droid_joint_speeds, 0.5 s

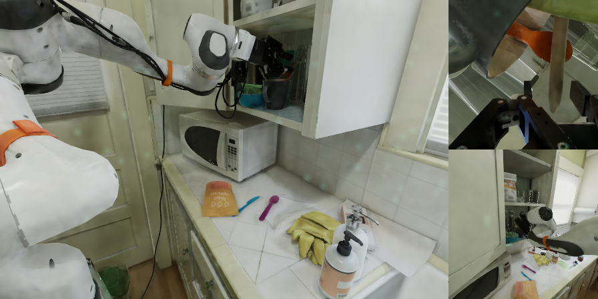R joints -90 -48 82 -118 14 176 90, 728 28 515, 83 -46 -30, 50 40 77, 44. Camera 30 -369 530, 65 66 -38, 71 -71 -2

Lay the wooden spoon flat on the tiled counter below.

[-0.11, 0.01, 0.08, 0.06, 0.00, 0.02, 0.00, 0.48]
